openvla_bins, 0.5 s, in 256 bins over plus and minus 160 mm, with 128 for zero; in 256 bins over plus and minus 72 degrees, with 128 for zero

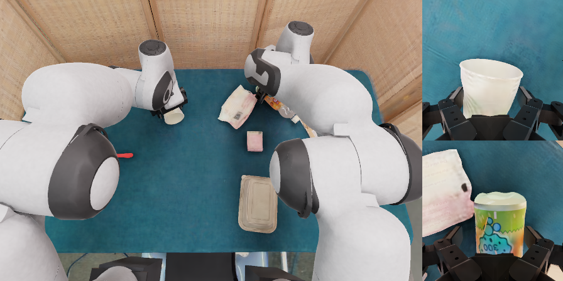R 222 -177 962, -5 38 92, 78 -57 27, 85. L -155 -112 937, -2 39 92, -86 46 -21, 74. Camera 864, 1 -36 -93

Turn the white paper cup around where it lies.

128 128 127 128 128 128 255 128 128 127 128 110 81 222
